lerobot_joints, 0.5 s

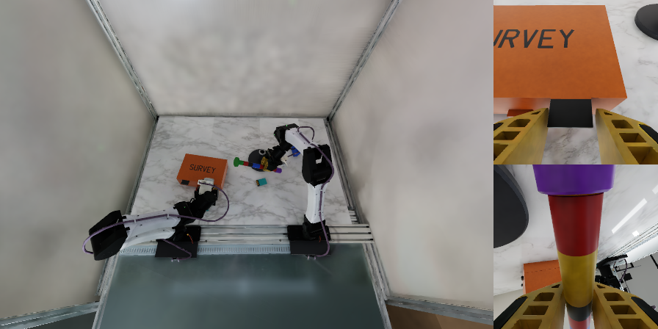R joints 17 121 95 -80 -41 88, 306 -101 103, -38 58 -72, -92 -28 26, 21. L joints -57 50 9 -2 -40 -30, 209 169 72, 83 -15 -53, -17 -98 1, 41. Camera -172 13 969, 50 -2 -87, -1 -100 2
{"right_j1.pos": 16.9, "right_j2.pos": 121.4, "right_j3.pos": 95.5, "right_j4.pos": -79.9, "right_j5.pos": -41.4, "right_j6.pos": 87.9, "right_grip.pos": 23, "left_j1.pos": -57.1, "left_j2.pos": 50.3, "left_j3.pos": 9.1, "left_j4.pos": -1.5, "left_j5.pos": -39.9, "left_j6.pos": -30.3, "left_grip.pos": 44}

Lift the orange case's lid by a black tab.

{"right_j1.pos": 16.9, "right_j2.pos": 121.4, "right_j3.pos": 95.5, "right_j4.pos": -79.9, "right_j5.pos": -41.4, "right_j6.pos": 87.9, "right_grip.pos": 0, "left_j1.pos": -56.9, "left_j2.pos": 50.3, "left_j3.pos": 9.1, "left_j4.pos": -1.5, "left_j5.pos": -40.1, "left_j6.pos": -30.3, "left_grip.pos": 33}
